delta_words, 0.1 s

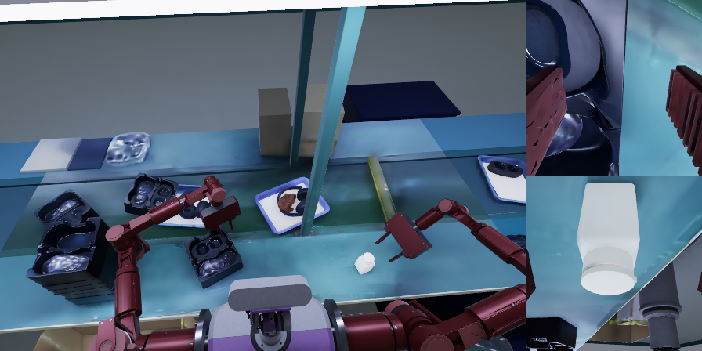R 493 1080 501, -52 84 -18, 35 1 -94, 79. L -182 1102 615, 9 99 -14, 86 -1 52, 45. Camera 1215, -1 76 65, 100 1 0

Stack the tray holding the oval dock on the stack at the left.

R left 1 down 1 near 1 tipaway 0 open 1 L right 1 down 14 tipaway 0 close 1
